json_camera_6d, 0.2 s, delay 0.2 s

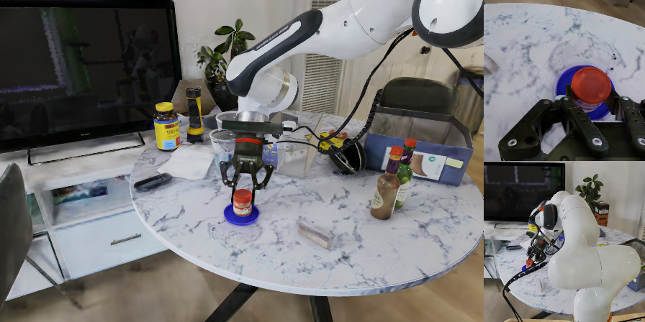R 3 95 740, -11 95 -29, -99 -8 13, 44. Camera 460, 1 -89 -46
{"arm": {"position": [0.003, 0.095, 0.740], "rotation": [-0.105, -0.297, -0.949, -0.988, -0.078, 0.134], "gripper": 0.044}}

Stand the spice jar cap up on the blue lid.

{"arm": {"position": [0.000, 0.101, 0.733], "rotation": [-0.074, -0.304, -0.950, -0.994, -0.055, 0.095], "gripper": 0.004}}
